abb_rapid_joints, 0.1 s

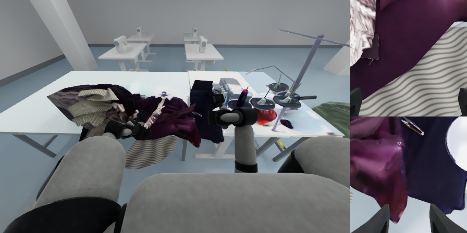R joints 15 5 -7 -149 18 89 19, 489 -143 276, 70 6 -71, 7 -100 -1, 37. L joints 14 47 5 -130 22 57 -24, 493 246 159, 54 -31 -79, -49 -87 0, 89. Torso joints 652. Base. Camera 64 57 706, 71 0 -70, 0 -100 0
T_ROB_R: MoveAbsJ [14.7,4.8,-6.5,-149.1,18.4,89.3,19.2], vmax, fine, tool0;
T_ROB_R: g_MoveTo 36.8;
T_ROB_L: MoveAbsJ [14.2,47.3,5.4,-129.8,22.4,56.8,-24.1], vmax, fine, tool0;
T_ROB_L: g_MoveTo 89.3;
Set_torso [651.6];
Set_base [0.0,0.0,0.0];

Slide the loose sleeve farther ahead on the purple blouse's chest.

T_ROB_R: g_MoveTo 36.2;
Set_base [10.1,0.6,0.0];
